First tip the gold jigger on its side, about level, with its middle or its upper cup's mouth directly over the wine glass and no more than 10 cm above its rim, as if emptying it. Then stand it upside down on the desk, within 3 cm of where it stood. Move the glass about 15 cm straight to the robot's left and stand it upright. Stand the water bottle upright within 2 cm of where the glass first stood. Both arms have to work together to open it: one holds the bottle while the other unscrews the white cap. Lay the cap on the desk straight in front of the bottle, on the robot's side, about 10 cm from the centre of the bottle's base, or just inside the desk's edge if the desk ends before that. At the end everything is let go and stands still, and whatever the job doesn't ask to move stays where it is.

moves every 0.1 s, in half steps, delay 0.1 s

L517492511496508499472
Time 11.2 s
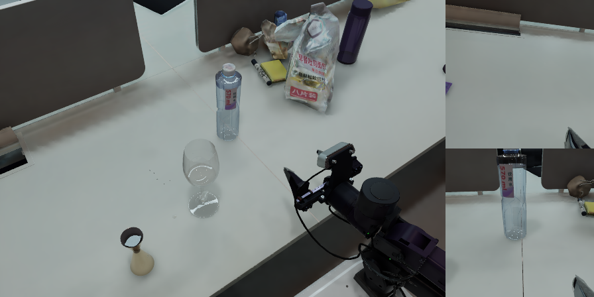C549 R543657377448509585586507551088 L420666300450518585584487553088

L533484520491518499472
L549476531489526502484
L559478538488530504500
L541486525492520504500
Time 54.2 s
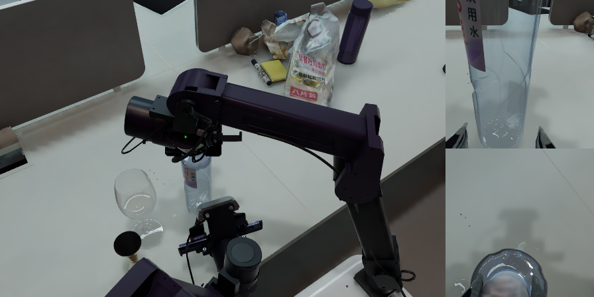C549 R489640372503581559600500495030 L490671358466511593593495535046

R506492516510504500490 L497500498
R505492511508502498490
R505492511506502499490
R505492511506502499490
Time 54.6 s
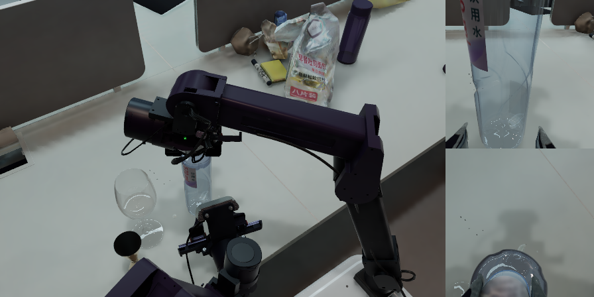C549 R489640372503580560600500495030 L490671358465511593593495536046

R504494508506502499490
R503494507
R502494504
R502494501
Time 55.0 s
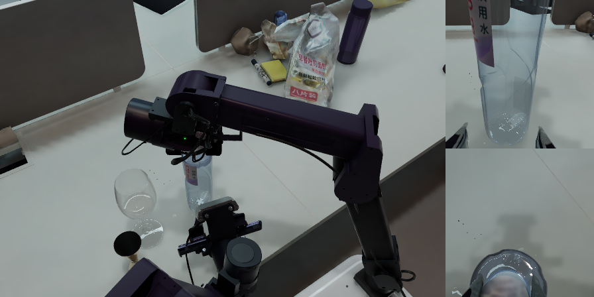C549 R489639373505578562600499493030 L489671358465511593593495536046

R500496500
R500496500
R498500499
R498504499
R500508500
R500500500
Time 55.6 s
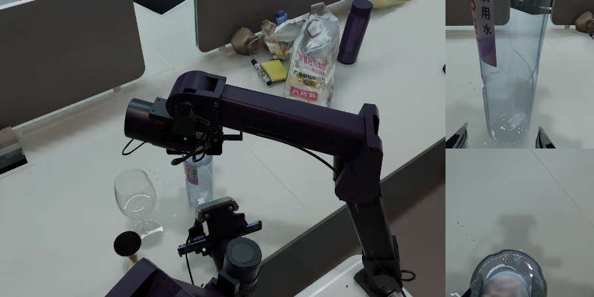C549 R489639373505578563600499493030 L489671358465511593593495536046

R500500500
hold
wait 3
L498502503502498501540
L497502508502498501540
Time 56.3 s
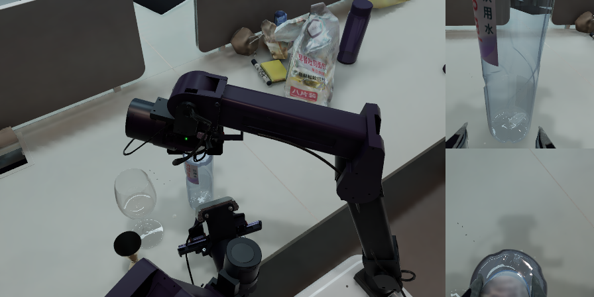C549 R490639373505578563600499493030 L489671358465511593593496536059

L496504517502500501528
L494506523503500499509
L489508538504502501500
L486510549506502502500
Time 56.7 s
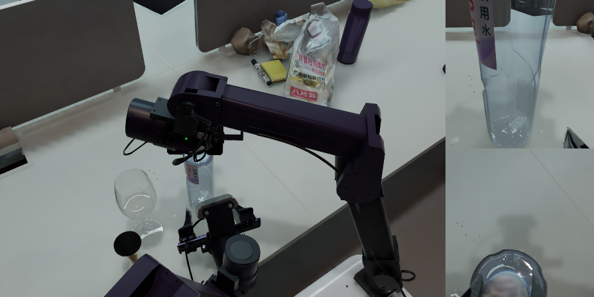C549 R490639373505578563600499493030 L488672362464509593593496536086

L487508551506502502500
L491506542506502502500
L494504534506502499500
L496504524
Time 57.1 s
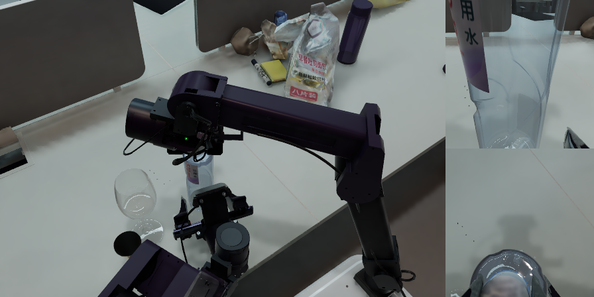C549 R490639373505578563600499493030 L485673370464506593593496537086

L497504522504504501500
L498504521
L499504519
L498502518
